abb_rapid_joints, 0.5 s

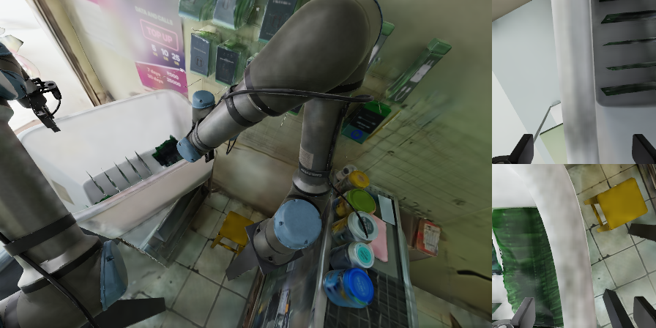R joints -58 -112 -127 -30 91 103, 465 -165 -27, 1 0 -100, -94 -34 -1, 88. L joints -73 -140 -71 -58 91 88, 771 404 -22, 0 -1 -100, -95 -32 0, 87. Camera -59 -40 663, 49 -36 -80, -37 -91 19
T_ROB_R: MoveAbsJ [-57.6,-111.6,-126.7,-30.0,91.1,102.6], vmax, fine, tool0;
T_ROB_R: g_MoveTo 87.6;
T_ROB_L: MoveAbsJ [-73.0,-140.5,-70.6,-58.1,91.0,87.9], vmax, fine, tool0;
T_ROB_L: g_MoveTo 87.2;

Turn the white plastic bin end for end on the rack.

T_ROB_R: MoveAbsJ [-58.2,-112.1,-126.9,-29.5,91.6,101.1], vmax, fine, tool0;
T_ROB_R: g_MoveTo 87.5;
T_ROB_L: MoveAbsJ [-72.6,-140.5,-71.0,-57.8,91.1,87.1], vmax, fine, tool0;
T_ROB_L: g_MoveTo 87.6;
